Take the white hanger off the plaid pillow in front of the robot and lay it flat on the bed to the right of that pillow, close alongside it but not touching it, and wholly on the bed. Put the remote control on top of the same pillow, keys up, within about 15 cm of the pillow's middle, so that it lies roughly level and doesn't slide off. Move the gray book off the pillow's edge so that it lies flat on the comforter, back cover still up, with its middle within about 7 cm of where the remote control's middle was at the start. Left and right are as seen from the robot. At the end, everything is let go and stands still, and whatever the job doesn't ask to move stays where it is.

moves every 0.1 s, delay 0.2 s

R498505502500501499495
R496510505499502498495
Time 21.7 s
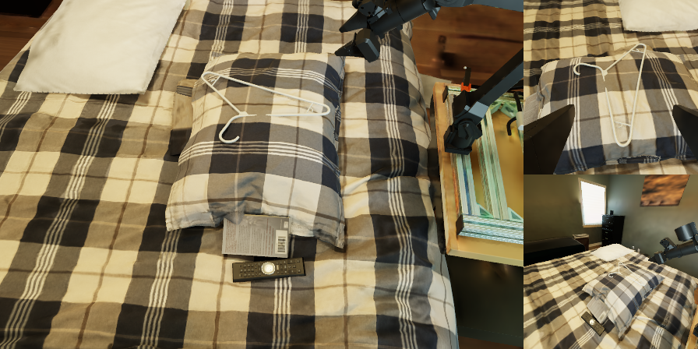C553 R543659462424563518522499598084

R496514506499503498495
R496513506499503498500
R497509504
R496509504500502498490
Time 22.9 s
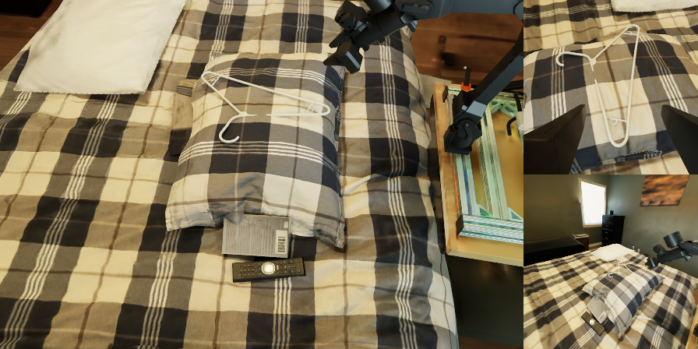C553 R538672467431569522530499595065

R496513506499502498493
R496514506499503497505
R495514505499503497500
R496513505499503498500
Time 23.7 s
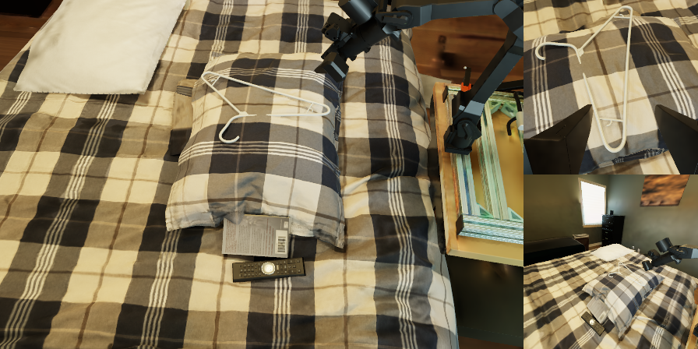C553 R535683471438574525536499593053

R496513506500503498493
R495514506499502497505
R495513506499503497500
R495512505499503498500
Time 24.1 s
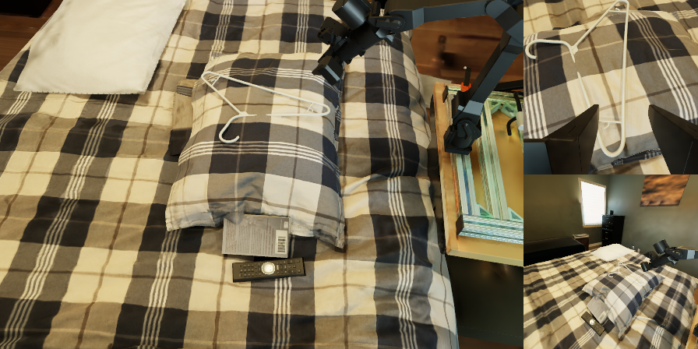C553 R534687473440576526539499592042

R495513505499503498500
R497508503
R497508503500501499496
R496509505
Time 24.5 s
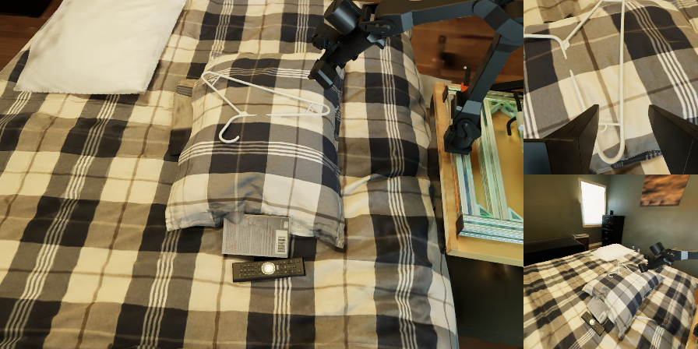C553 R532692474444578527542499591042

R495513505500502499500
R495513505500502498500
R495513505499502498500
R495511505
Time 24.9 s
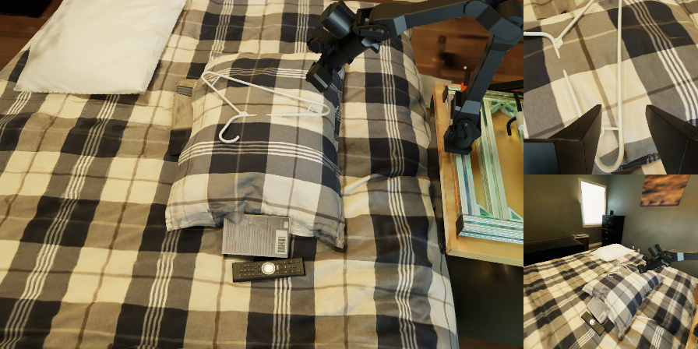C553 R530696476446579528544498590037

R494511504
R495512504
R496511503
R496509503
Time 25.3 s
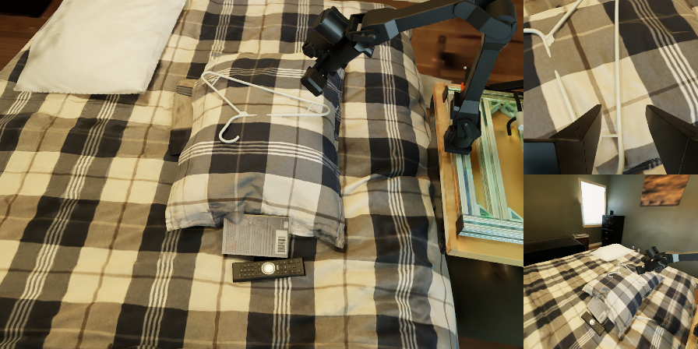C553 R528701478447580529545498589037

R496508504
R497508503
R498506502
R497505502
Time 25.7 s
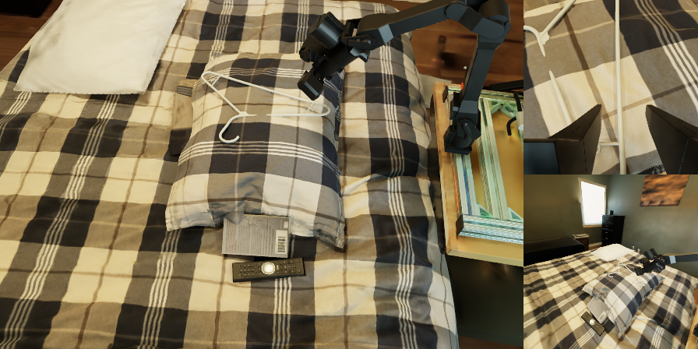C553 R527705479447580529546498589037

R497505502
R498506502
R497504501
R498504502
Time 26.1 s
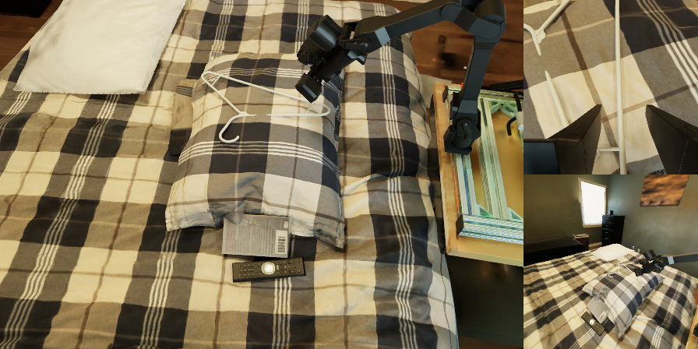C553 R526708479447580528546498589037

R498503501
R498503502
R498504501
R498504502
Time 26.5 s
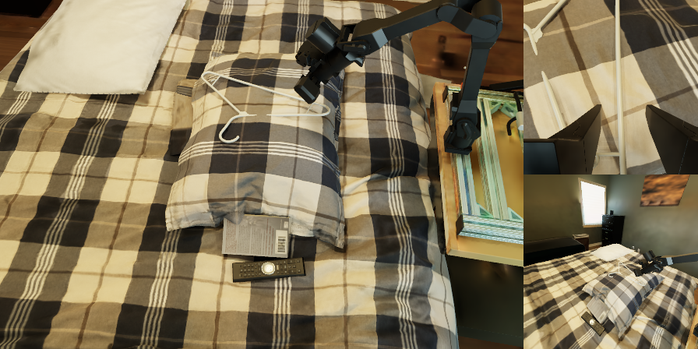C553 R525709480447580528546498589037

R498504502
R498503501
R497503501
R498504502
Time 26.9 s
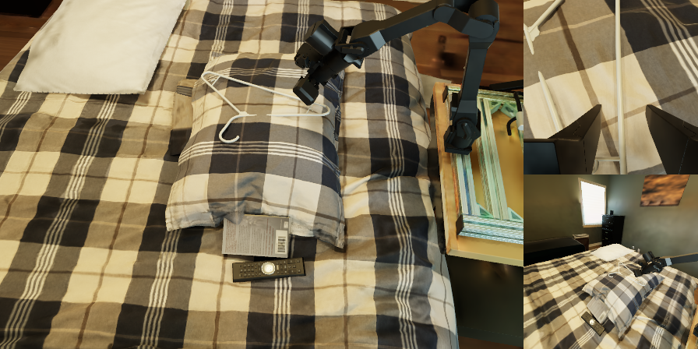C553 R525711480447580528546498589037

R498504501
R499502501
hold
hold
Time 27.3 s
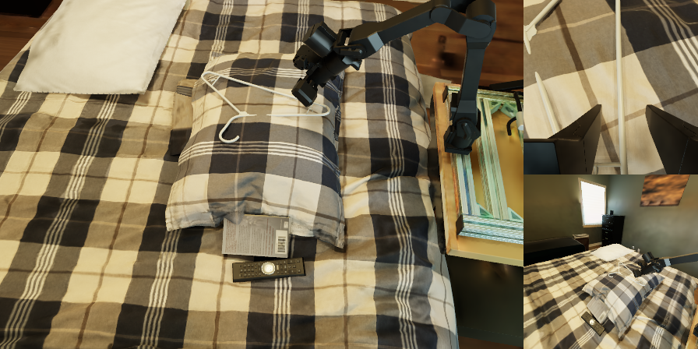C553 R524713480447580528546498589037

hold
R500501500
R500503501
R500505502
R499505501
R499503501
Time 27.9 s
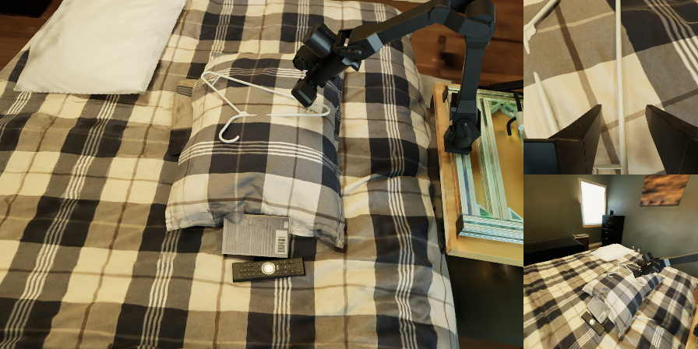C553 R524713481447580528546498589037

R500503500
R500504500
R500504501
R500505501
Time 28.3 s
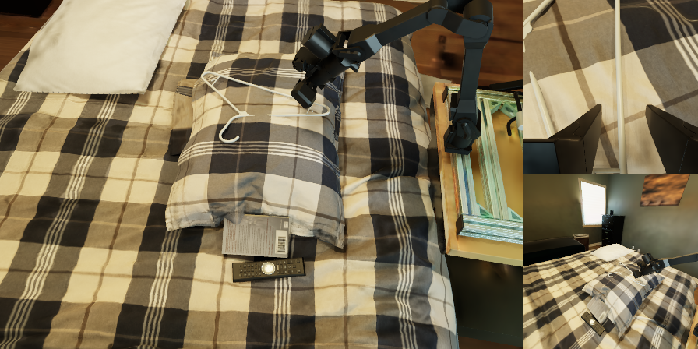C553 R524715481447580529546498589037

R500503500
R501504500
R500504500
R500505501
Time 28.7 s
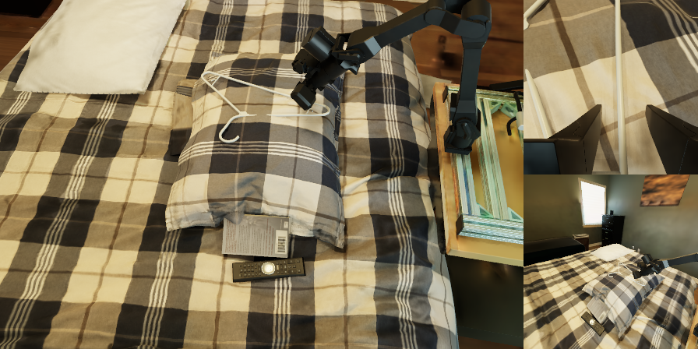C553 R523716481447580528546498589037

R499505501
R500503501
R501503500
R500503500
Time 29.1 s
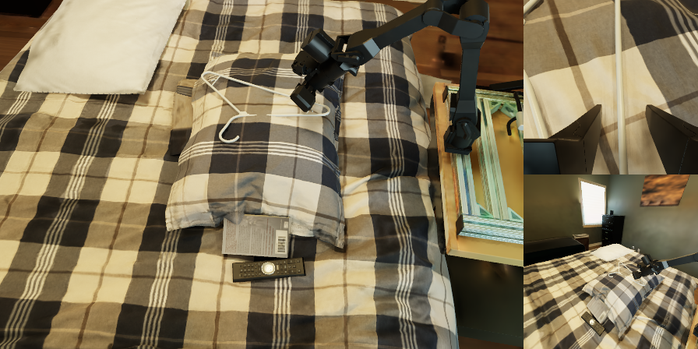C553 R523718481447580528546498589037

R501505500
R500504500
R500504500
R500503500
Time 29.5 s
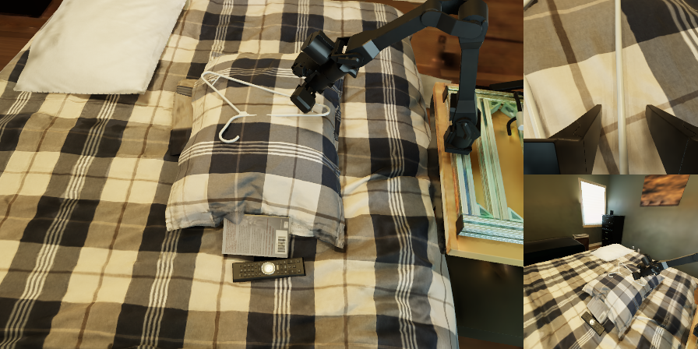C553 R523719481447580529546498589037

R500504500
R501506500
R500505500
R500502500
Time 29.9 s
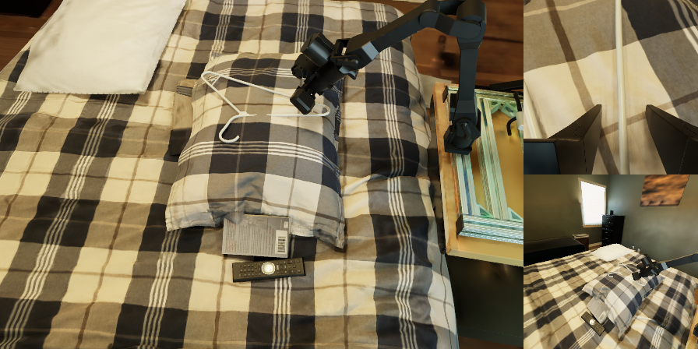C553 R523721481447580529546498589037

R501504499
R501505501
R501506500
R500500500
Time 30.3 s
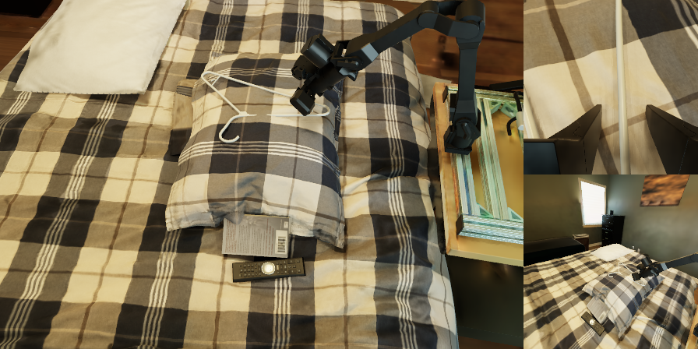C553 R523721481447580529546499589037

R500500500
hold
hold
R501501500500500500462
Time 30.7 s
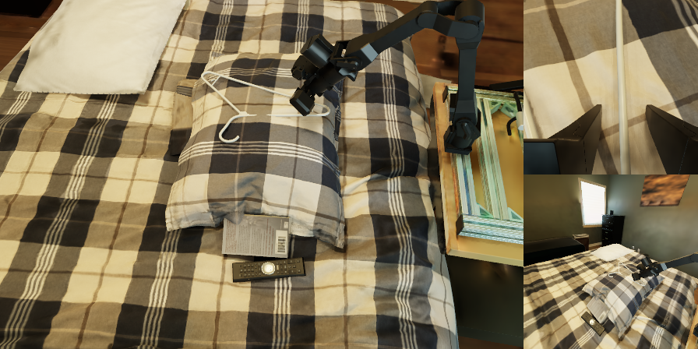C553 R523722481447580529546499589037

R500501500500500500462
R501502501500500500476
R502503501500500500495
R502502501500501500495
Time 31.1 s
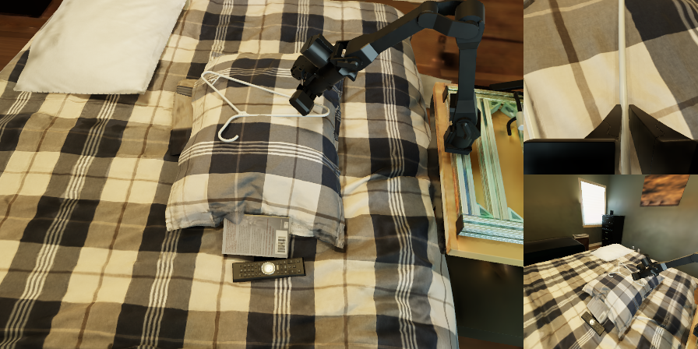C553 R522721481446579528545499589005

R501501501500501499495
hold
hold
hold
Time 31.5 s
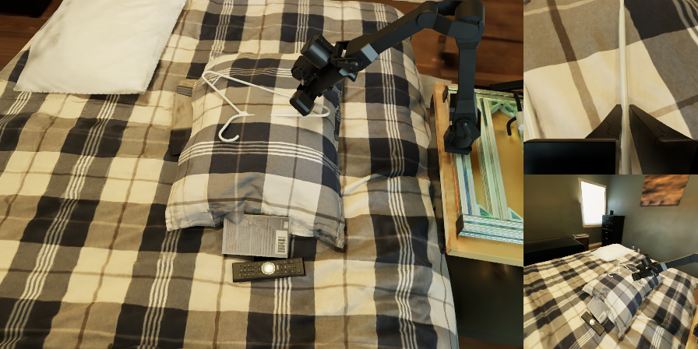C553 R523722481446579528545499589005

hold
R501487506
R502474512
R505462524501501502495
R508458533501502503495
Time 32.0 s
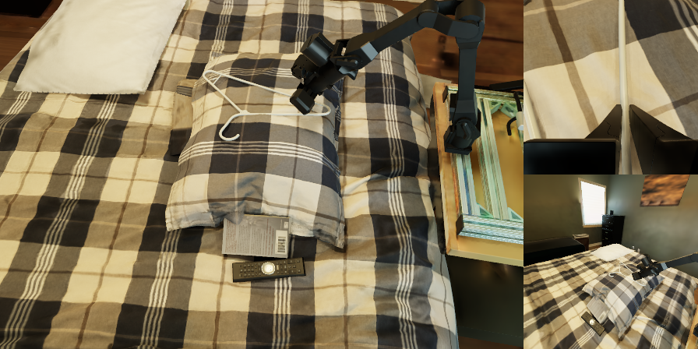C553 R524720483448580528546499589005

R508472528
R505487518501501501495
R504494511
R504494512501501502495
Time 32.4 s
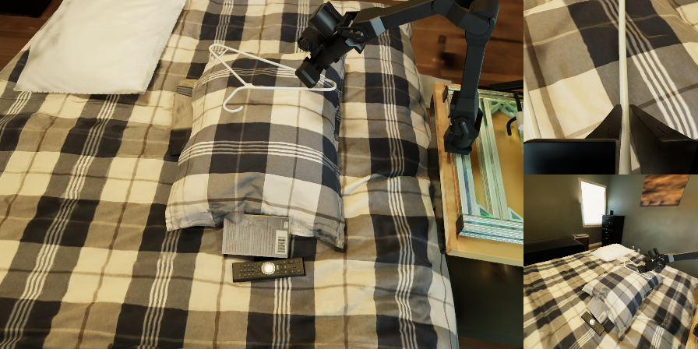C553 R527708494448579531549499587005

R504494513
R504494514501501501495
R504494513501501501495
R504495511
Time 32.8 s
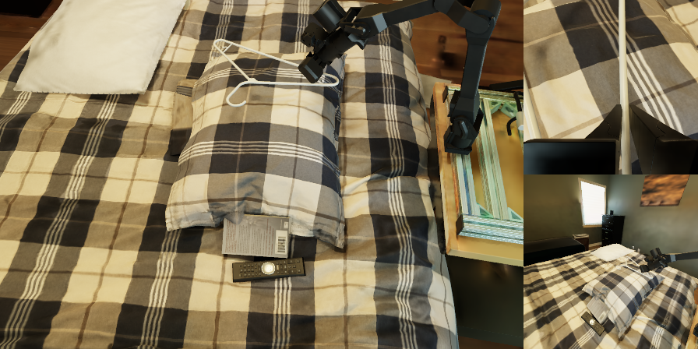C553 R530708499448579532550498587005

R504495511500501502495
R504495512
R504495513501501502495
R505497514
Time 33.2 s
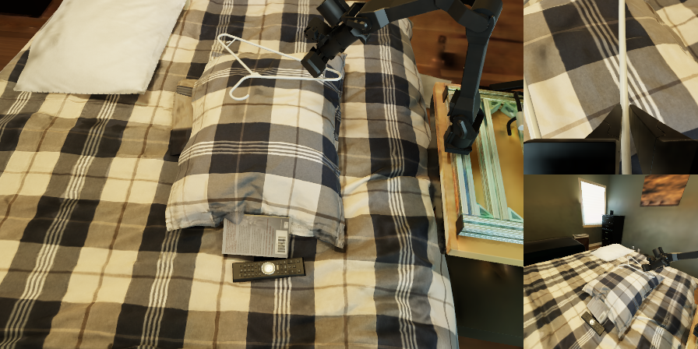C553 R532707503448579533552499586005

R505496514501501501495
R505496513
R505496513501501501495
R504496512
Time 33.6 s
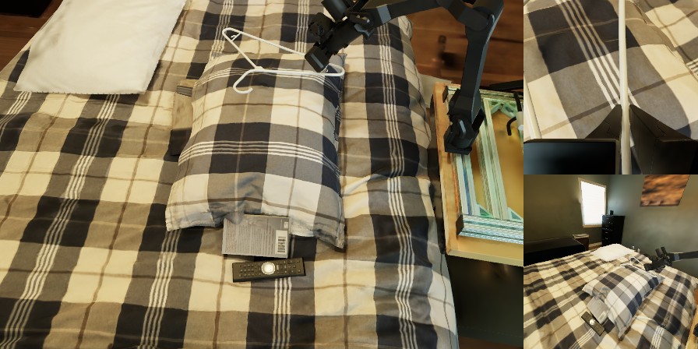C553 R535707509448579534553499585005

R503496512
R504497513501501502495
R505497514
R505497513
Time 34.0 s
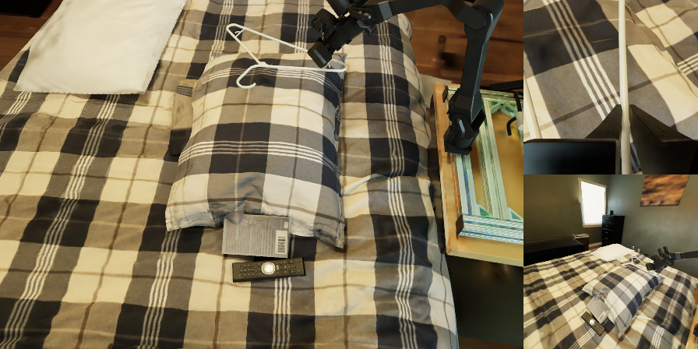C553 R538707513448578535554498584005

R505497513501501501495
R504496513
R504496513
R504496512
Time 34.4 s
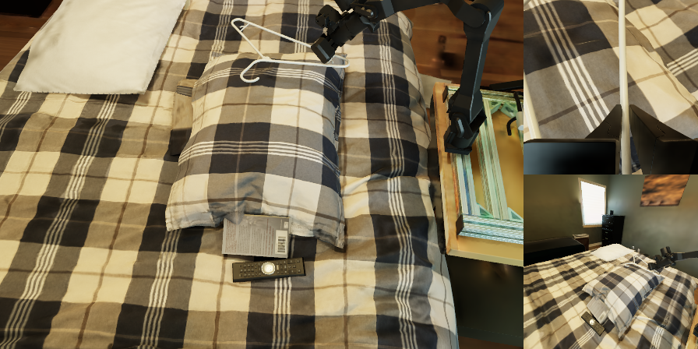C553 R541707519448578536556499583005

R504497512501501501495
R505499512
R505498513
R505497514501501502495
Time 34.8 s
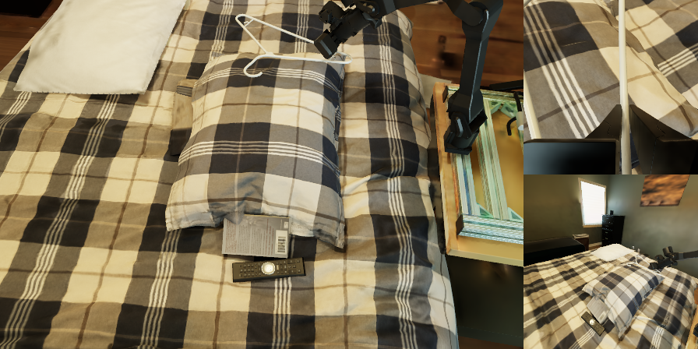C553 R543707523449578537557499582005

R505496514
R506498514
R505497513501501501495
R504497511
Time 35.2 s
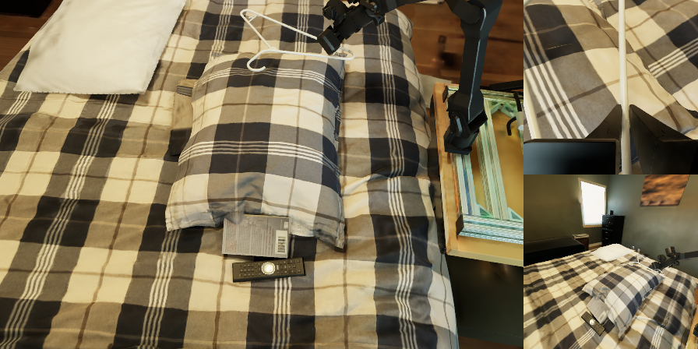C553 R546708529449577538559499581005

R504497512
R504498513
R504497514501501501495
R506498514
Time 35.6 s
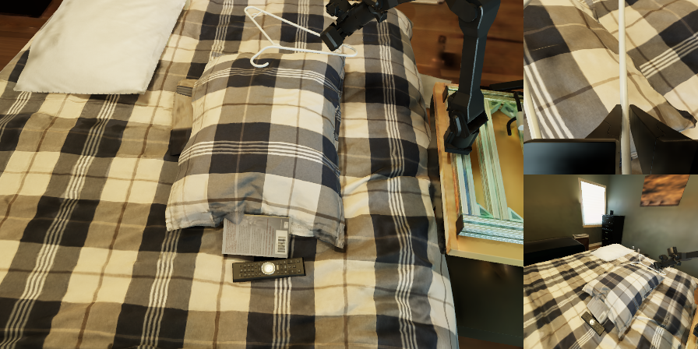C553 R549708533449577539560499580005

R506499513501501501495
R506498513
R505498514502501501495
R504498513
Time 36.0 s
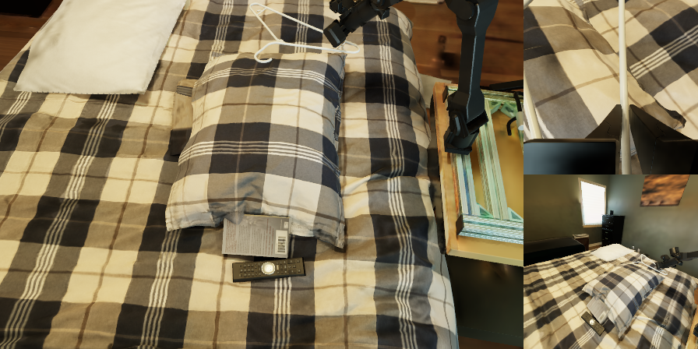C553 R552709539450577540561499579005

R505499512
R505497513501500502495
R505498513
R505499513501501501495
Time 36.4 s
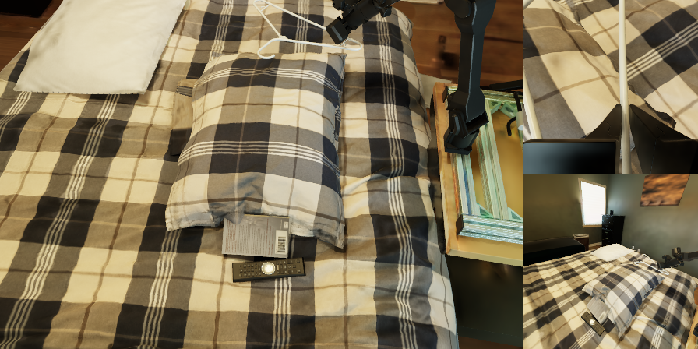C553 R554710543450576541562499578005

R505497514
R505499513
R506499514
R504498512501501501495
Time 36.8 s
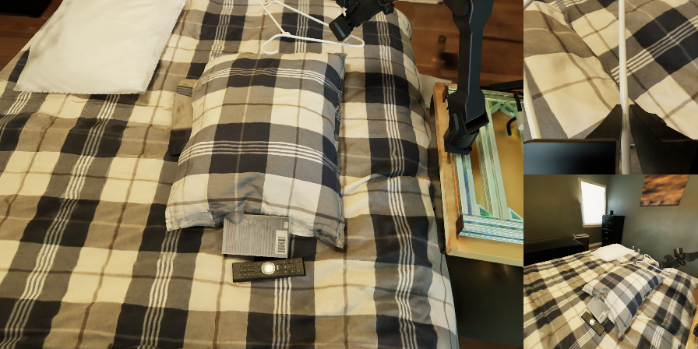C553 R557711548450576542563500577005

R504499512
R504499512
R505499513502500501495
R506499514
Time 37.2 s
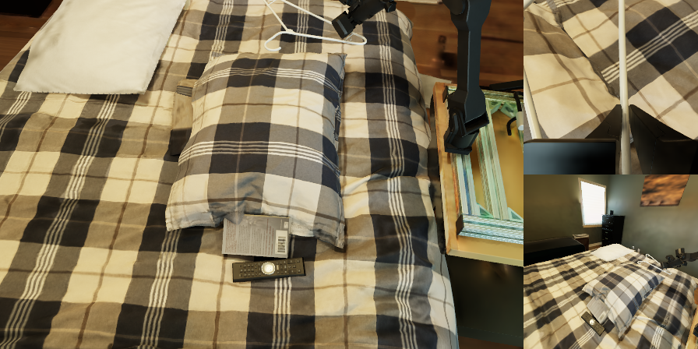C553 R560712553450576542564500577005

R505499513501500501495
R505499514
R506499514501501501495
R505499512
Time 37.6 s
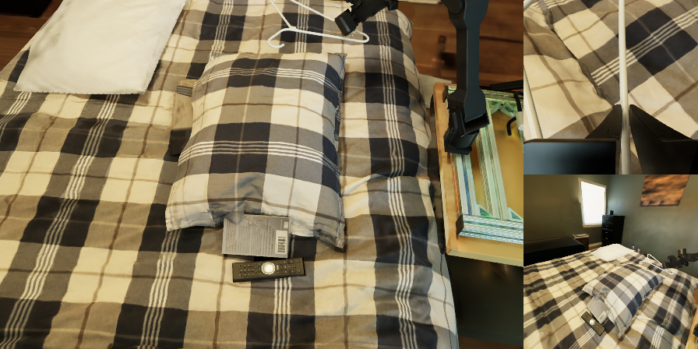C553 R563713558450575543565500576005

R504499511
R504500513501501501495
R505499513
R506499513
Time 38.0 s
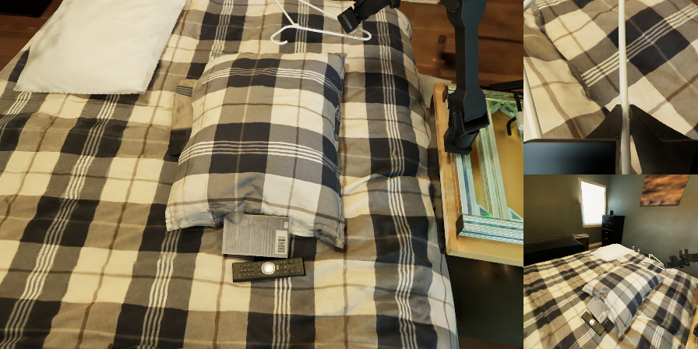C553 R566714563450575544566500575005

R506499513502500501495
R505500514
R504500514501501501495
R504499512
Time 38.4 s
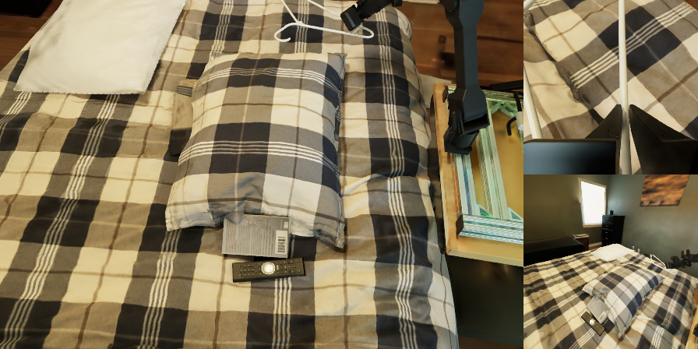C553 R569716567451575545567500574005

R504499512
R505500512
R505499513502500501495
R506500514
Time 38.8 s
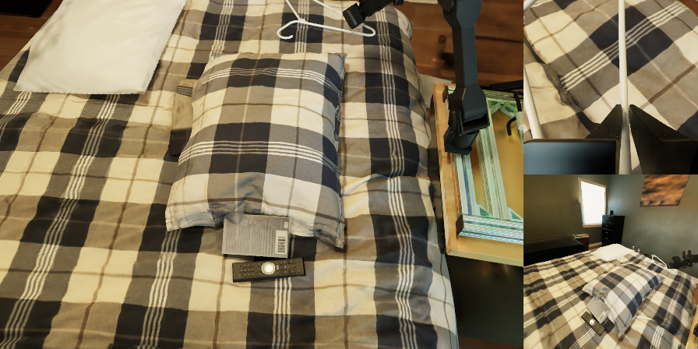C553 R572717572451574545568500573005

R505500514502501501495
R505500514
R506499514
R505499512501501501495
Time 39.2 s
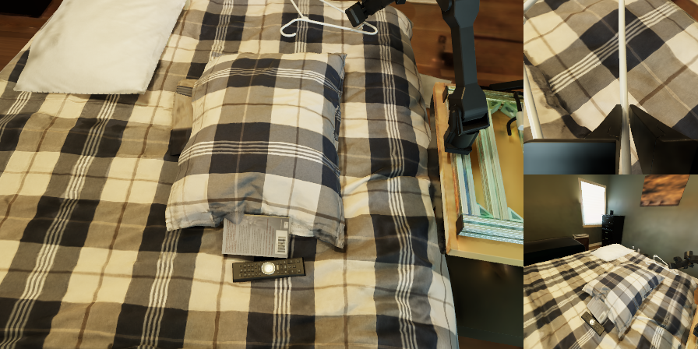C553 R575719577451574547569500572005

R504501512
R504503512
R503503513
R504503513501501501495
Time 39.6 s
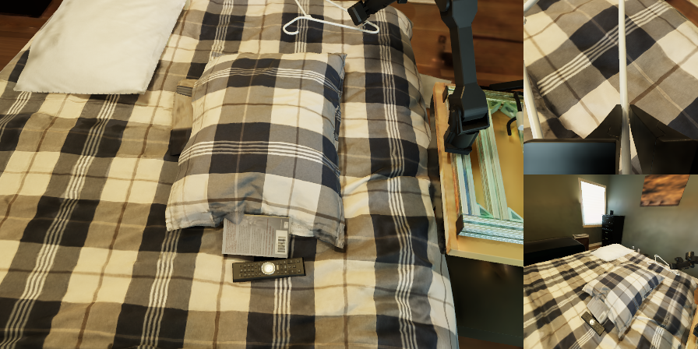C553 R577721582451574547570500571005

R504502513
R504503513502501501495
R504502513
R503502512
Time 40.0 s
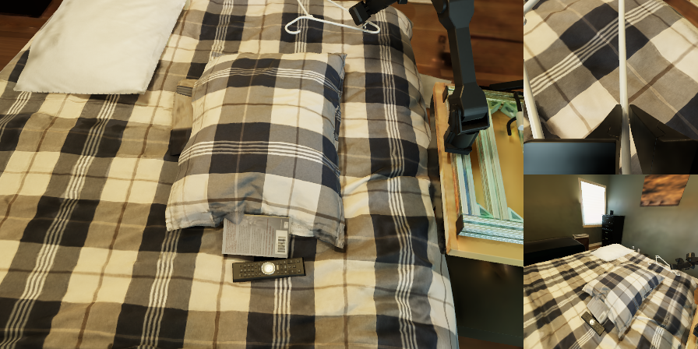C553 R580724586452573548571501570005

R502504511501501501495
R500505510
R501508510
R501506511
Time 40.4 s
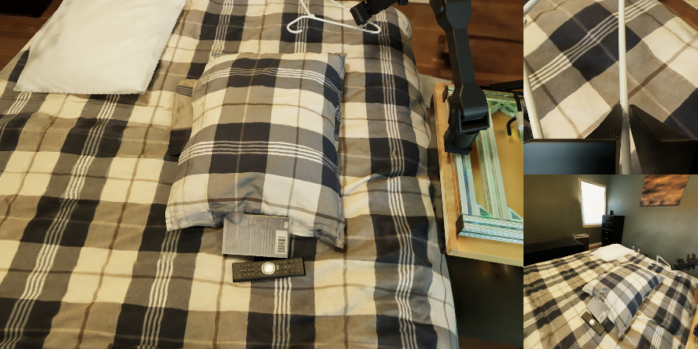C553 R582727590452573549572501569005

R501507511
R500508510501500500495
R500505509
R499505508
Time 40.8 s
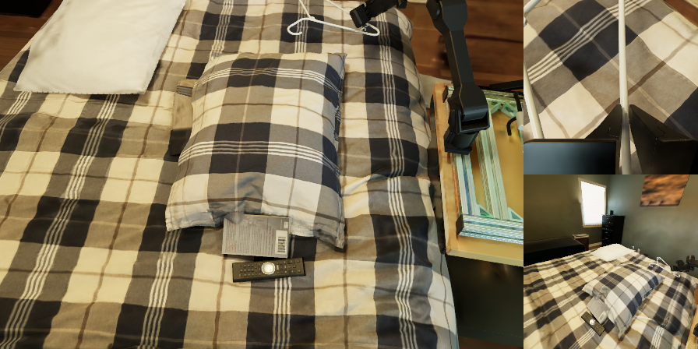C553 R582732594452573549572501569005

R498507507502501501495
R498510507
R498510507
R499509507
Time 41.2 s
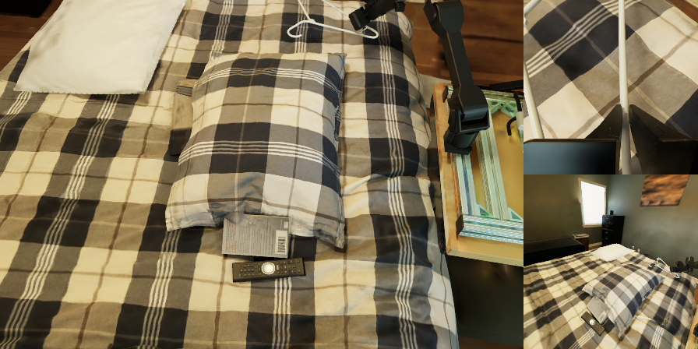C553 R583736596452572550573501568005

R498507507
R497506507
R498506505
R498505504
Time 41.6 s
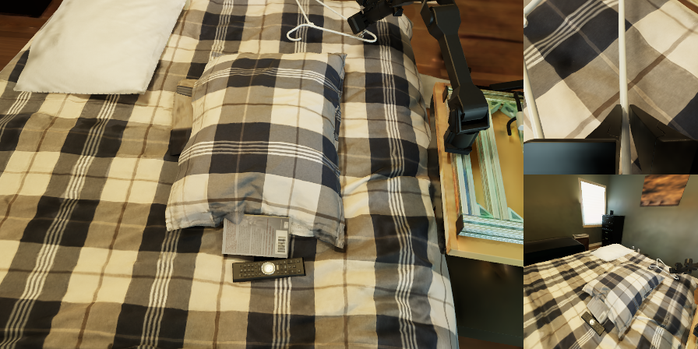C553 R583741598453572551573501568005

R497503505501501500495
R497502505
R497501504
R498502503
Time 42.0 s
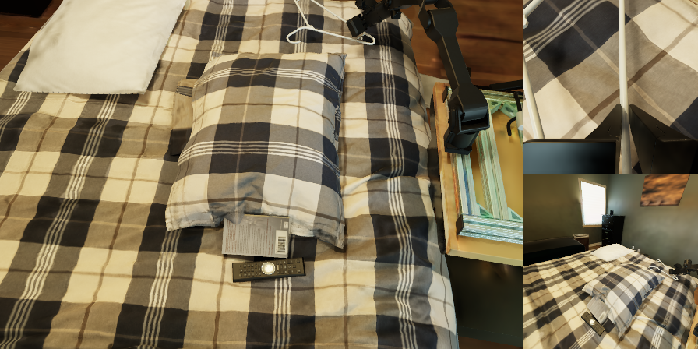C553 R583745600453572551574501567005

R498501503
R499499504
R497500503
R497500503
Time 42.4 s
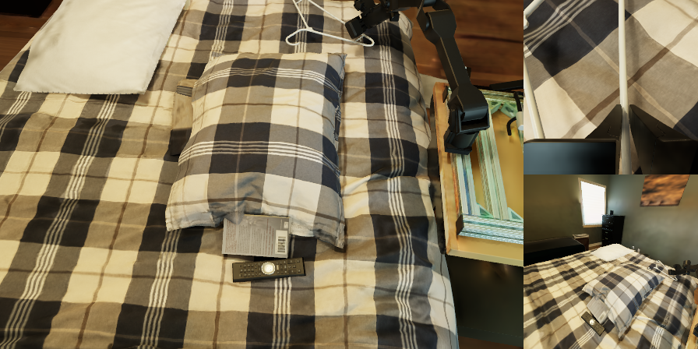C553 R582747600453572551574501567005

R497500503
R497500503
R498500503
R498500503
